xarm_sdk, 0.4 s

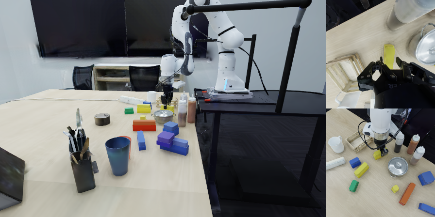R 400 154 51, 0 0 -100, 35 94 0, 53. Camera 282 1336 430, 12 -94 -31, -99 -12 0
arm.set_servo_cartesian([400.0, 153.7, 51.5, 179.9, -0.2, 159.5])
arm.set_gripper_position(515)

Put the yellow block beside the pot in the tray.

arm.set_servo_cartesian([398.1, 152.8, 52.8, 179.8, -0.1, 159.5])
arm.set_gripper_position(5)
